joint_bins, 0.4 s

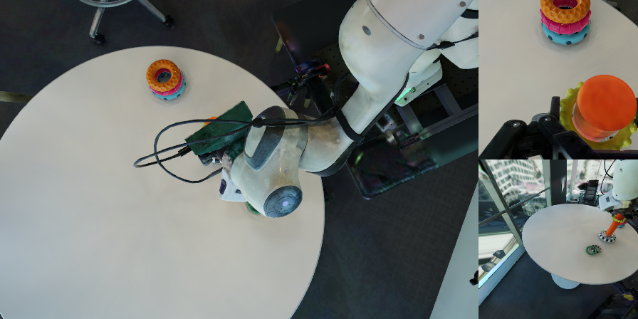R joints 9 8 5 -131 -53 121 -49, 513 -21 161, 11 -68 -72, -99 -17 2, 65. Camera 568 238 1066, -8 -18 -98, -91 41 0

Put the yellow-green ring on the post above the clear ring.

127 146 128 130 116 137 144 72
